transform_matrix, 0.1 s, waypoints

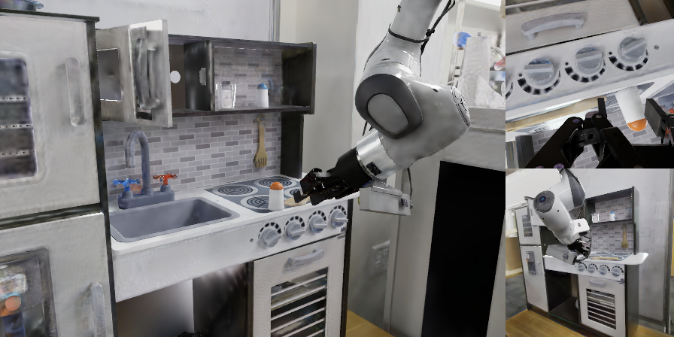R 611 -77 35, 78 22 -58, -6 96 28, 48. Camera -2 473 273, 81 -55 -21, -56 -83 0
matrix: -0.617 -0.057 0.785 0.611 0.190 0.957 0.219 -0.077 -0.763 0.285 -0.580 0.035; gripper: 0.048

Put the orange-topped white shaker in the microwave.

matrix: -0.612 -0.107 0.783 0.614 0.101 0.972 0.212 -0.073 -0.784 0.209 -0.584 0.045
